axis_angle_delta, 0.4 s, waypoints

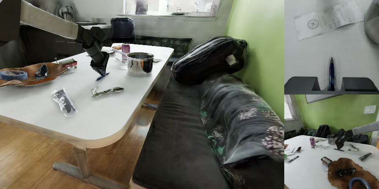R 609 122 13, 59 24 -78, 37 -93 0, 8. Camera 190 -508 299, 68 55 -48, 65 -76 4

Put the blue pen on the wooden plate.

position: -1.4 1.1 4.6; rotation: 0.25 -0.08 0.97 5.6; gripper: 0.0
